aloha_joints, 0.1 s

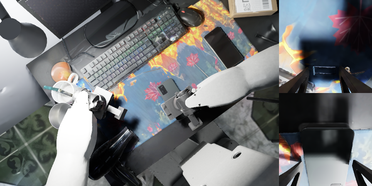R joints -28 -45 77 116 54 9 80, 305 -81 22, 0 0 -100, 17 99 0, 84. L joints 45 41 -78 -90 -32 -18 72, 492 129 16, -11 -8 -99, -39 92 -3, 49. Camera 387 44 904, 5 -5 -100, -67 -74 0
[0.792, 0.717, -1.354, -1.571, -0.561, -0.320, 1.254, 0.55, -0.492, -0.794, 1.339, 2.031, 0.950, 0.152, 1.389, 0.94]

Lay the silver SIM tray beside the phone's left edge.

[0.791, 0.716, -1.354, -1.569, -0.563, -0.321, 1.254, 0.49, -0.492, -0.794, 1.339, 2.031, 0.950, 0.152, 1.389, 0.94]
